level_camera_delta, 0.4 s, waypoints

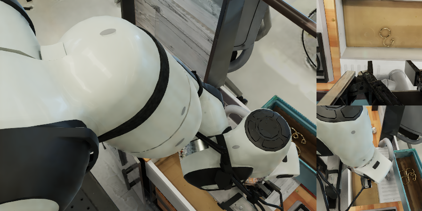R 193 803 241, 9 99 6, -69 1 72, 54. Camera 1033, 0 87 49, 100 0 0

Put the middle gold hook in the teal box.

R486670516494499504499
